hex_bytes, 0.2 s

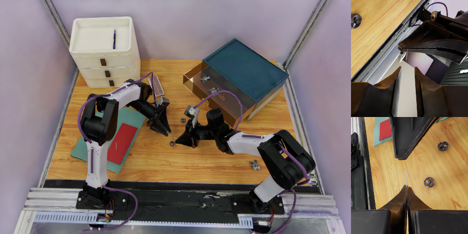R 3 865 395, -93 33 15, 29 44 85, 0. L -42 839 425, 80 43 -43, 54 -82 18, 19. Camera 957, -1 86 51, 100 1 0

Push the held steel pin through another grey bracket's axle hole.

8047FB8047FC807802FFF7FC8008047F9802806C66
